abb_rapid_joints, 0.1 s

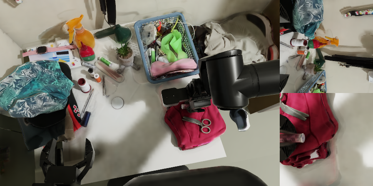R joints -88 -50 108 -132 -48 75 24, 316 -191 64, -1 -1 -100, 100 0 -1, 18. L joints 71 9 6 -148 8 -3 -5, 264 218 184, 95 -18 -25, -18 -98 2, 94. Camera 157 29 820, 30 -6 -95, -18 -98 0
T_ROB_R: MoveAbsJ [-88.2,-49.8,107.7,-131.7,-48.0,75.4,24.2], vmax, fine, tool0;
T_ROB_R: g_MoveTo 17.6;
T_ROB_L: MoveAbsJ [71.0,9.0,6.5,-148.2,7.7,-2.7,-5.2], vmax, fine, tool0;
T_ROB_L: g_MoveTo 94.4;

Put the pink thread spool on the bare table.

T_ROB_R: MoveAbsJ [-92.7,-50.4,107.4,-133.9,-52.2,76.4,24.6], vmax, fine, tool0;
T_ROB_R: g_MoveTo 0.0;
